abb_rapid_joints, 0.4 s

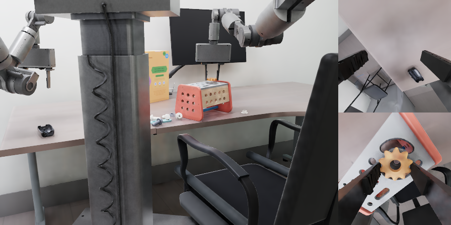R joints 161 -82 -99 -36 4 102 5, 668 -237 181, 10 2 -99, 16 -99 -1, 50. L joints 56 72 -87 -105 -13 142 -21, 411 549 170, -2 2 -100, 4 -100 -2, 96. Camera -810 -273 369, 96 16 -24, 17 -99 -1
T_ROB_R: MoveAbsJ [161.1,-82.5,-99.5,-35.9,4.3,102.2,5.2], vmax, fine, tool0;
T_ROB_R: g_MoveTo 50.1;
T_ROB_L: MoveAbsJ [55.7,71.9,-87.1,-105.5,-13.3,142.1,-21.5], vmax, fine, tool0;
T_ROB_L: g_MoveTo 95.9;

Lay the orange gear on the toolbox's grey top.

T_ROB_R: MoveAbsJ [160.5,-82.9,-96.8,-35.1,1.7,101.2,4.1], vmax, fine, tool0;
T_ROB_R: g_MoveTo 44.5;
